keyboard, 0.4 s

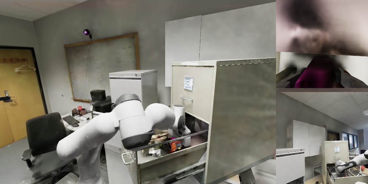R 258 577 808, 1 100 0, 39 0 -92, 47. Camera 783, -1 23 97, 100 5 0

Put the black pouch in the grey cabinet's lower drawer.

> d6 r48 w3 i2 l7 x8
